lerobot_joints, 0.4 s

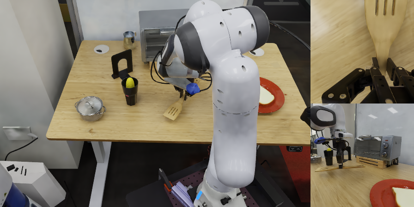R joints 55 11 -66 -146 21 152 29, 446 -106 54, 2 1 -100, 85 53 2, 20. Camera -303 399 969, 61 -29 -73, -42 -91 0
{"j1.pos": 55.3, "j2.pos": 10.8, "j3.pos": -66.1, "j4.pos": -146.4, "j5.pos": 20.6, "j6.pos": 152.0, "j7.pos": 28.8, "grip.pos": 23}

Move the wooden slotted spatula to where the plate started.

{"j1.pos": 38.1, "j2.pos": 25.4, "j3.pos": -46.4, "j4.pos": -128.5, "j5.pos": 30.6, "j6.pos": 144.5, "j7.pos": 9.8, "grip.pos": 0}
